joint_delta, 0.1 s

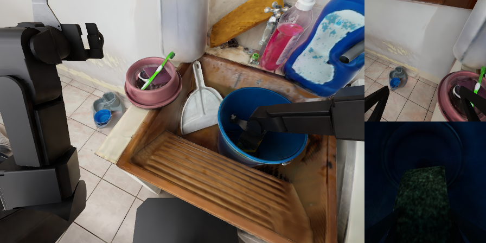R joints -57 36 113 -75 -70 -5 54, 476 -260 114, -9 -14 -99, 76 -65 2, 65. L joints 20 -15 3 121 14 5 -78, 583 272 500, 88 0 -48, 0 -100 -1, 100. Torso joints 14. Base. Camera 216 24 742, 49 0 -87, 0 -100 0

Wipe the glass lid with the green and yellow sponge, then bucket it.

R508492500518501505492474 L500500500500500500500499 B500500500
